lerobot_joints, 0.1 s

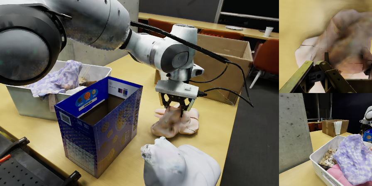R joints -20 64 3 -54 -6 122 -28, 758 -257 96, 4 -5 -100, -21 98 -6, 54. Camera 167 -445 558, 72 44 -53, 55 -83 5
{"j1.pos": -19.8, "j2.pos": 63.5, "j3.pos": 2.9, "j4.pos": -54.1, "j5.pos": -5.6, "j6.pos": 121.5, "j7.pos": -28.1, "grip.pos": 62}

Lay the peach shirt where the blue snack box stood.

{"j1.pos": -20.5, "j2.pos": 64.4, "j3.pos": 3.6, "j4.pos": -53.1, "j5.pos": -4.1, "j6.pos": 122.3, "j7.pos": -29.6, "grip.pos": 17}
